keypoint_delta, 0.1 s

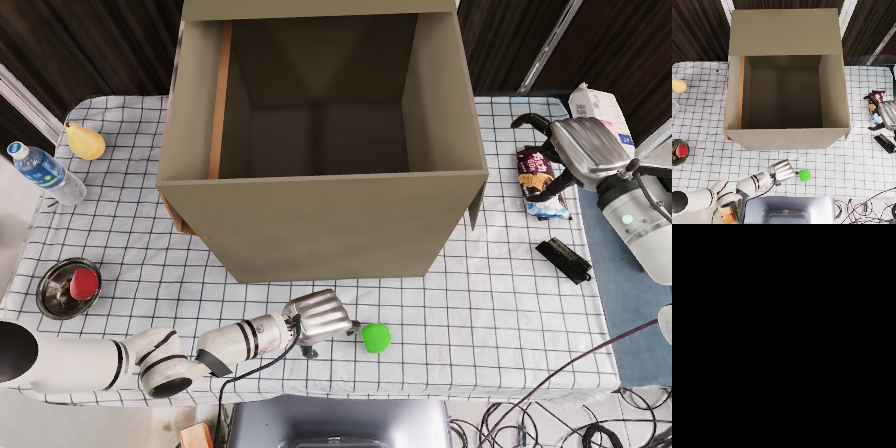R 288 574 352, -58 79 22, -21 -40 89, 105, tips -18 63 141, -24 158 141, -27 81 82, -41 81 70, -57 80 61. L -21 791 107, 14 96 -25, 86 0 51, 62, tips -16 81 130, -6 132 149, 9 80 89, 27 80 84, 43 78 76. Camera 882, -1 92 40, 100 2 0

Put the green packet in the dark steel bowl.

R500500500501501496499498504 L508500498506500504493501500t500500500i500500500
